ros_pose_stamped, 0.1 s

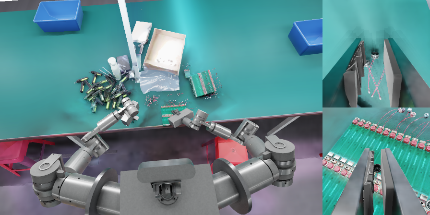R 529 -99 63, 69 36 -63, 45 -89 -2, 6. L 507 206 18, 0 -1 -100, -86 50 0, 15. Camera -105 10 1381, 46 -2 -89, -8 -100 -2
right_pose: {position: {x: 0.5288, y: -0.0988, z: 0.0625}, orientation: {x: -0.880, y: -0.203, z: -0.414, w: 0.110}}
right_gripper: {position: 0.0060}
left_pose: {position: {x: 0.5071, y: 0.2063, z: 0.0183}, orientation: {x: 0.498, y: -0.867, z: 0.002, w: 0.003}}
left_gripper: {position: 0.0150}

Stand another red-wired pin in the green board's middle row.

right_pose: {position: {x: 0.5288, y: -0.0987, z: 0.0597}, orientation: {x: -0.881, y: -0.203, z: -0.414, w: 0.110}}
right_gripper: {position: 0.0041}
left_pose: {position: {x: 0.5072, y: 0.2063, z: 0.0170}, orientation: {x: 0.497, y: -0.868, z: 0.001, w: 0.003}}
left_gripper: {position: 0.0138}
